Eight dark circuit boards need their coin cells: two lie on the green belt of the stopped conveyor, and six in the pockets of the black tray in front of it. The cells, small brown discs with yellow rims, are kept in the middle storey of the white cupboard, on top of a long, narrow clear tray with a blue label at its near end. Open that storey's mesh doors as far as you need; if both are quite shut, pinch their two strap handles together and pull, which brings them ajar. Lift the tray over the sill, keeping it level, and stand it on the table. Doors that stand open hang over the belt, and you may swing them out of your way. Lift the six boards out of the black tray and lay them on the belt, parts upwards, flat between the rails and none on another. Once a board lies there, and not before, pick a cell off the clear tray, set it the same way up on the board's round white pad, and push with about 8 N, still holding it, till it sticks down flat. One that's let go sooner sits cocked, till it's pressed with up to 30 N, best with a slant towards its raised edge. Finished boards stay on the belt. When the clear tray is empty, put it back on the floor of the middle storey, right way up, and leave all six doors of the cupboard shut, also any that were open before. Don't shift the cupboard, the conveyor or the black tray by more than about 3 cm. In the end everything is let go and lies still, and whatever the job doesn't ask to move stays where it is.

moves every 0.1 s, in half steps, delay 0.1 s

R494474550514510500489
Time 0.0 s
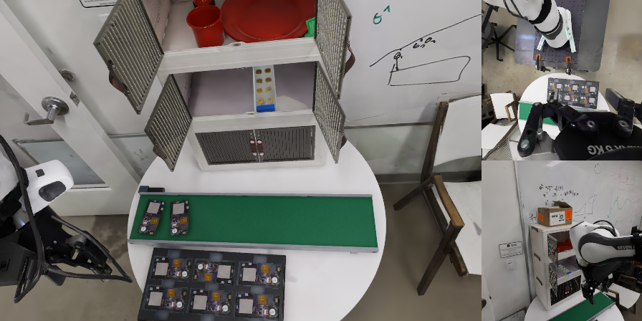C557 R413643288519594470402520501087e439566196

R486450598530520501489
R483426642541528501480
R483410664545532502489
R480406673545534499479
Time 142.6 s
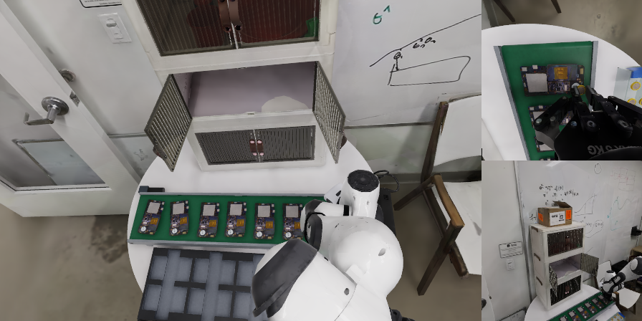C557 R539777348499600498489498401020e507632272

R507530510
R509534508
R509536508
R509536508
R507536507
R507534507
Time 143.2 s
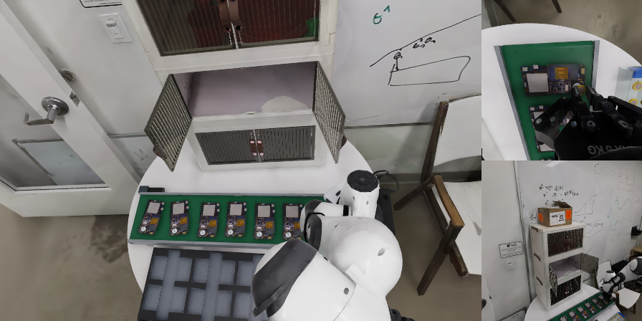C557 R539778348500600499489499401020e507632272

R506534506
R506534506
R506532506
R503530503
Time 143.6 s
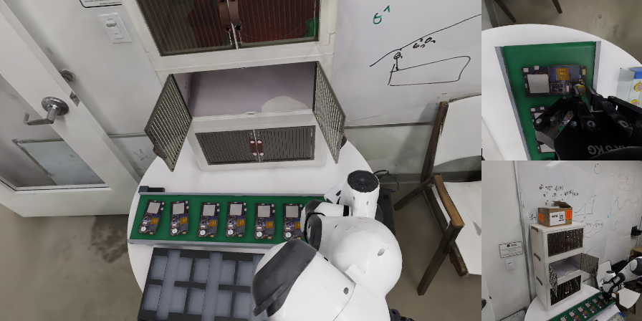C557 R540779349500600499489499401020e507633272

R501524504
R500514503
R501514504
R501514504
R501514504
R501514504
R501514504
R501514504
R501514504
R501514504
R501514504
R500504500501500501514
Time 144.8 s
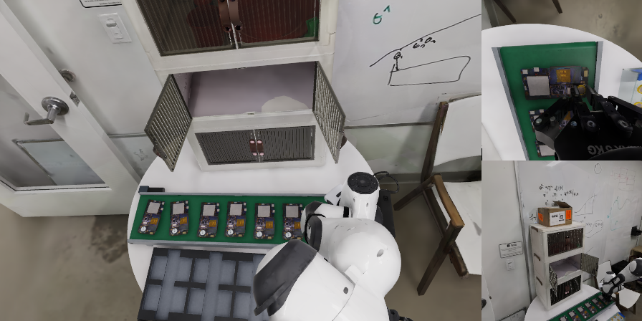C557 R540780349500600499488499401020e507635273

R499496499501500501511
R499496499501500501511
R499496499501500501510
R492464500503510500500
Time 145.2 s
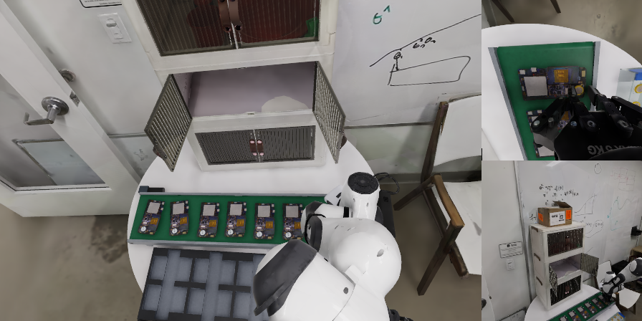C557 R540780347500600498488498401030e507634272

R484434493504518499500
R463434469504542499500
R443434444503562500500
R425444419500580500500
